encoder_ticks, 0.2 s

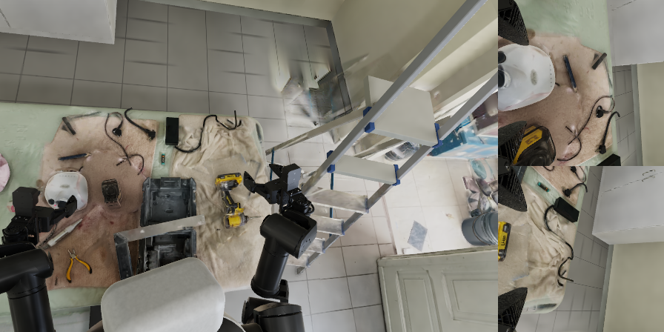R joints -4 -7 -16 -134 37 71 68, 483 -324 296, 77 25 -59, 29 -96 -2, 92. L joints 11 5 14 -126 -16 61 -36, 447 314 151, 73 -13 -67, -18 -98 1, 92. Camera 144 5 1239, 33 -29 -90, -10 -96 27
2005,1972,1864,523,2465,2860,2827,92,2173,2100,2212,612,1870,2738,1641,92

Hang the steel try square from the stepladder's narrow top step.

2005,1972,1864,523,2465,2860,2827,92,2223,2052,2109,482,1849,2923,1749,92
